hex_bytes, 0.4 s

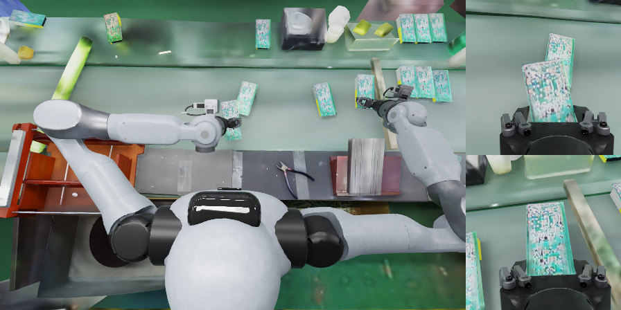R 591 881 479, 10 77 63, 99 0 -16, 74. L -8 837 365, 26 83 49, 97 -22 -13, 71. Camera 934, 0 97 25, 100 0 0

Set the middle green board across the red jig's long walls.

70F7008C07E97EE81854082A61F71E7BB7F98A264C
